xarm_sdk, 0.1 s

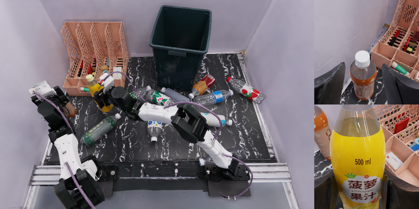R 341 298 186, 58 81 -8, 81 -58 -7, 52. L 288 479 263, 85 52 -1, 52 -85 0, 55. Camera -179 4 954, 51 1 -86, 0 -100 -2
right.set_servo_cartesian([340.9, 298.0, 186.2, -140.1, -84.1, 14.7])
right.set_gripper_position(500)
left.set_servo_cartesian([288.5, 478.7, 262.9, -156.6, -89.5, 8.1])
left.set_gripper_position(528)

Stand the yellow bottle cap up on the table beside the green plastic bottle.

right.set_servo_cartesian([336.8, 306.4, 186.7, -4.4, -82.6, -119.7])
right.set_gripper_position(119)
left.set_servo_cartesian([288.5, 478.6, 262.7, -158.2, -89.4, 9.6])
left.set_gripper_position(536)
